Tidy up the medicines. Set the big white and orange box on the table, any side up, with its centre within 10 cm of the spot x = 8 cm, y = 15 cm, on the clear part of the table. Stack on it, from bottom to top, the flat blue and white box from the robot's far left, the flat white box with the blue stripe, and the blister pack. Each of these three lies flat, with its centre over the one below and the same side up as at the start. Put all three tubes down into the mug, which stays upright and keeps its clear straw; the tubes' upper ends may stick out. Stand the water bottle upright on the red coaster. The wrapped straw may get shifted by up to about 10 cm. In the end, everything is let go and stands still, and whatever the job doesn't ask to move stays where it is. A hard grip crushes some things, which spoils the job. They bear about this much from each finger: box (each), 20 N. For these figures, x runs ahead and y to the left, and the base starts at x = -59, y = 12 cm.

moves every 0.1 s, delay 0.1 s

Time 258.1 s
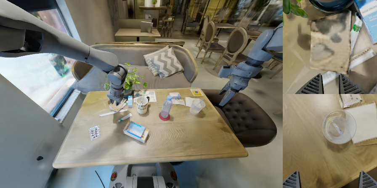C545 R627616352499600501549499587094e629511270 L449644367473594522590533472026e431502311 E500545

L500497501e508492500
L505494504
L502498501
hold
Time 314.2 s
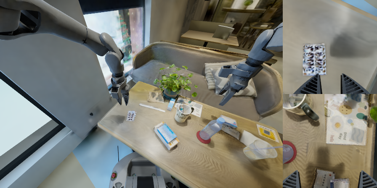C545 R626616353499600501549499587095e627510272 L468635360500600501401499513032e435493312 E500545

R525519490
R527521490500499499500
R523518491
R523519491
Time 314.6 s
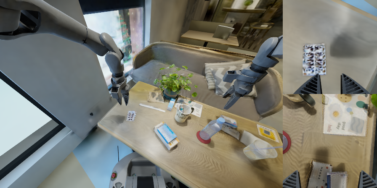C545 R635622350501600501548498588095e628514269 L468635360500600501401499513032e435493312 E500545

R527521490501499499500
R526521489
R524520490
R528522489500499499500
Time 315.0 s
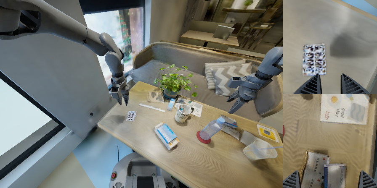C545 R644629348502600503547497588095e629518266 L468635360500600501401499513032e435493312 E500545

R525520489
R521517490
R518515492500499499500
R514512494
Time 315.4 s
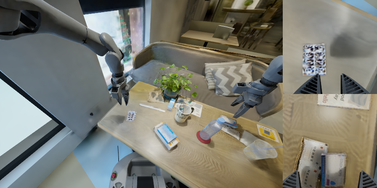C545 R655637344503600503546496589095e630522265 L468635360500600501401499513032e435493312 E500545

R512510495
R508506497
R505504498
R505504499
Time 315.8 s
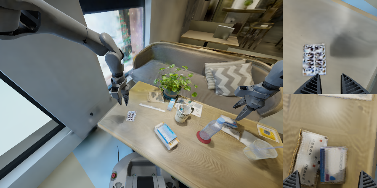C545 R659640342504600503545496589095e630523265 L468635360500600501401499513032e435493312 E500545

R505504499
R504504499
R504503500
R504503499
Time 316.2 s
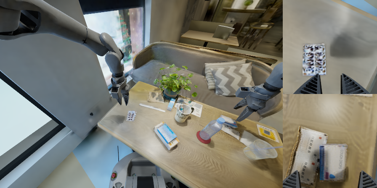C545 R661642341503600503545496589095e630524265 L468635360500600501401499513032e435493312 E500545

R504503499500499499500
R503503500
R502502500
hold
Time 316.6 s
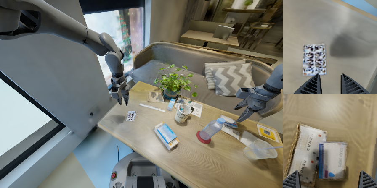C545 R662643341504600503545496589095e629525266 L468635360500600501401499513032e435493312 E500545

hold
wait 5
R501513503
R503526505
R504536499499500500500
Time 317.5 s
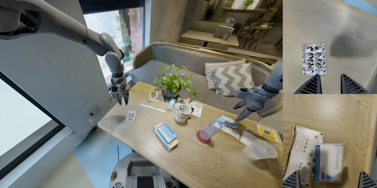C545 R663645343504600504545494589095e629526267 L468635360500600501401499513032e435493312 E500545

R504536496
R503530495
R502524495
R501520496
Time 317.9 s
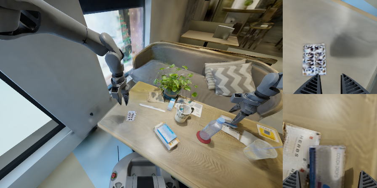C545 R664657344504600504545495589095e627532273 L468635360500600501401499513032e435493312 E500545

R501517497
R500514497
R500509497
R500507498
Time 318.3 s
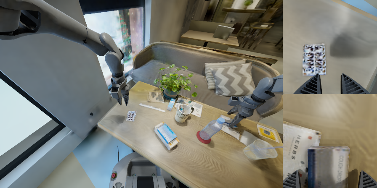C545 R664663344504600504545495589095e625536275 L468635360500600501401499513032e435493312 E500545

R500507500
R500507499
R500506499
R500506499
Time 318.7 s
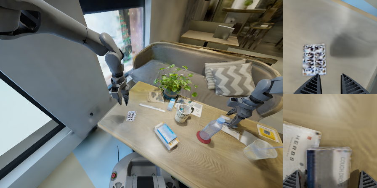C545 R664666343504600503545495589095e625538276 L468635360500600501401499513032e435493312 E500545

R500506499
R500504499
hold
hold
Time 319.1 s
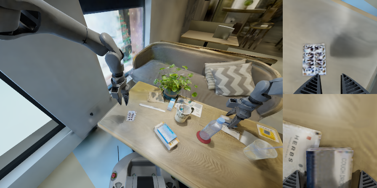C545 R664668343504600503545495589095e624539276 L468635360500600501401499513032e435493312 E500545

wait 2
R500500500501500501495
R500500500501500501495
R501500498500500500494
R500500499500500500494
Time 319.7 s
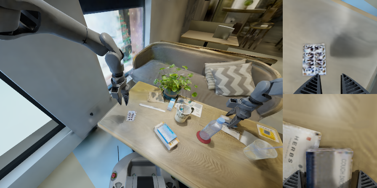C545 R664668344503600504545495589089e624539276 L468635360500600501401499513032e435493312 E500545

R501500499500500500494
R501499500500500500494
R501499500500500500494
R500500499500500500494
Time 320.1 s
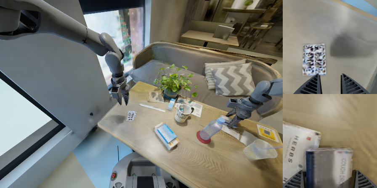C545 R664668343503600504545495589079e624539276 L468635360500600501401499513032e435493312 E500545

R500500500500500500494
R500500500500500500494
R500500500500500500494
R500500500500500500494
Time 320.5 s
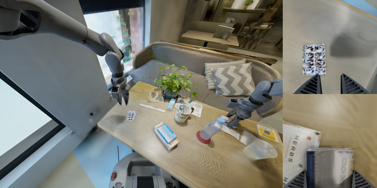C545 R664668343503600504545495589069e624539276 L468635360500600501401499513032e435493312 E500545

R500500500500500500495
hold
hold
hold
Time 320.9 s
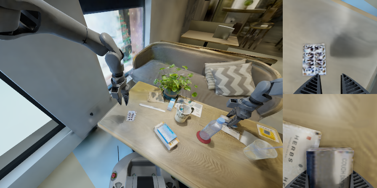C545 R664668343503600504545495589065e624539276 L468635360500600501401499513032e435493312 E500545

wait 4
R497486500500501500495 L500500500500501500540
R495472501500501500495 L500499500500501500540
R485467508501503500495 L500499500500500500533
R476470510502504500508 L500500500500500500516
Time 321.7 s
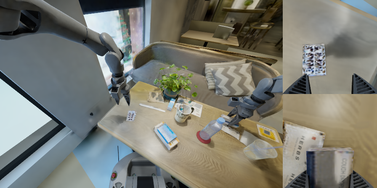C545 R663663342504600503545496589065e626535274 L468635360500600501401499513069e435493312 E500545

R472471510502504500500 L500500500500500500507
R483480509502503500500
R482483509501503500500
R475484505500504500500
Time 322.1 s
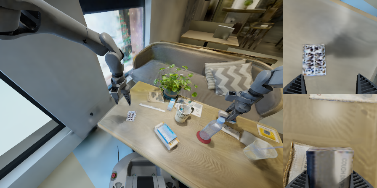C545 R653653345504600504550495587065e628527271 L468635360500600501401499513083e435493312 E500545

R468481507500504500500
R478485505
R478485505501502500500
R473484504501504500500
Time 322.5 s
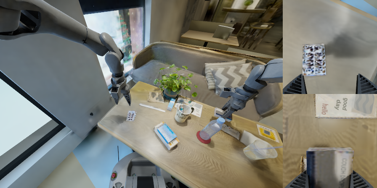C545 R644648346504600503553496585065e628523270 L468635360500600501401499513083e435493312 E500545

R468481505501504500500
R479486504
R478485506501503500500
R472482505501504500500
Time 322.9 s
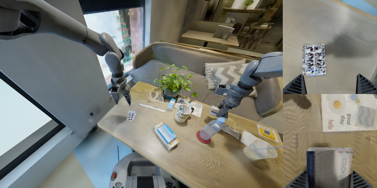C545 R633642347504600503557495582065e628520271 L468635360500600501401499513083e435493312 E500545

R468479505501504500500
R478485504
R479485503500502499500
R472482502500503499500
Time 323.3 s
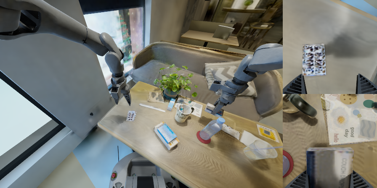C545 R622636348504600503562495579065e627517272 L468635360500600501401499513083e435493312 E500545

R468480502501503500500
R480486500
R480487499500503499500
R472484499500504499500
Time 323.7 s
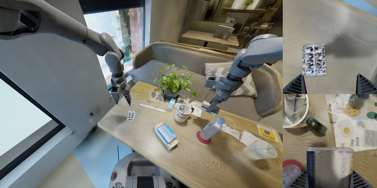C545 R611630349504600503565495576065e626515275 L468635360500600501401499513083e435493312 E500545

R469485495499503499500
R480491494
R480492493500502499500
R472490492500504500500
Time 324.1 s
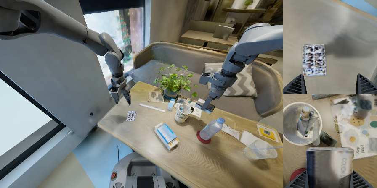C545 R600624348504600503568495573065e624513279 L468635360500600501401499513083e435493312 E500545

R469490489499504500500e492490512
R481495491e493486509
R482492496501501498500
R472492493501503499500
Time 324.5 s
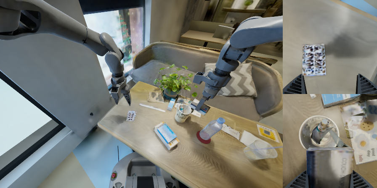C545 R589622345504600502572496569065e621510283 L468635360500600501401499513083e435493312 E500545

R468494488500503499500
R481498491e491483508
R480500492500501499500e490479507 L503502500
R471497492501503500500 L505505499
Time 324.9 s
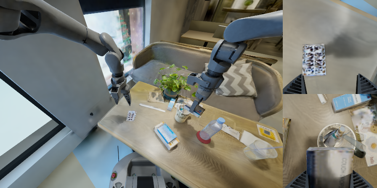C545 R580621340504600501575496566065e619507286 L468635360500600501401499513083e435493312 E500545

R468500489501503499500 L506507499
R480501492 L504505499
R481504492501501499500 L506507499
R475508486501503500500e489488508 L508509499
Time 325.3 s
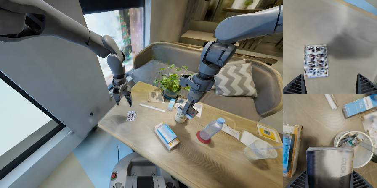C545 R567621336505600502578495562065e614502290 L470638360499600501401499513083e436495313 E500545

R471510484500503500500e487489510 L509511498
R480505491 L506507499
R482509488500502499500 L506507499
R477514483500503499500 L508509499
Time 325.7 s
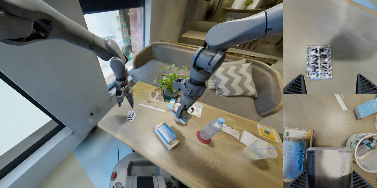C545 R557625331504600502581495559065e610499294 L473641359499600501401499513083e438497314 E500545

R475517480500503499500 L510511498500500499500
R483513485 L507508499
R485513486499502500500 L506507499
R483513486 L506507500
